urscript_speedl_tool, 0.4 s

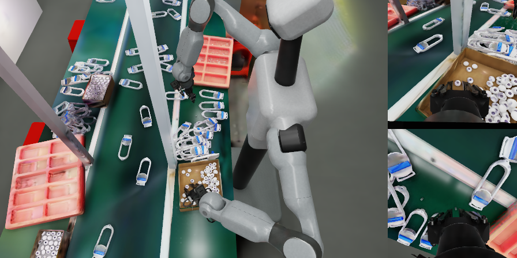R -3 1247 931, 19 98 11, -50 0 87, 19. L -29 1244 398, -38 76 52, 81 0 59, 29. Camera 1272, 0 86 51, 100 0 0

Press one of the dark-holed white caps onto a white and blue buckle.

speedl(in_tool([-0.004, 0.003, -0.001, 0.05, 0.38, 0.60]), a=5) # right
rq_move(196) # right
speedl(in_tool([-0.011, -0.001, 0.011, 0.00, 0.00, 0.00]), a=5) # left
rq_move(180) # left
